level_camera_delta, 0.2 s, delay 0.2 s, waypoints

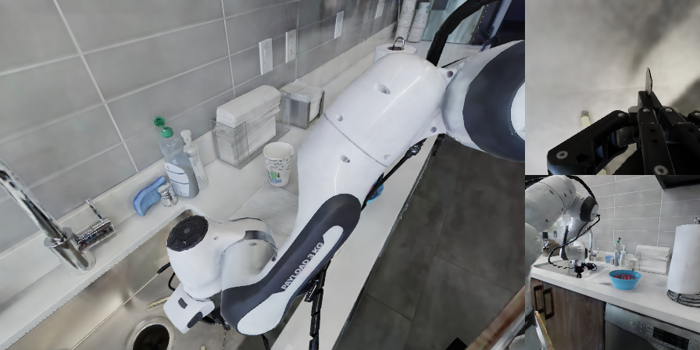R -122 659 235, 3 100 -3, 100 -3 3, 3. Camera 700, -4 64 76, 100 5 0

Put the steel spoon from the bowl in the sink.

R487514505505500503527
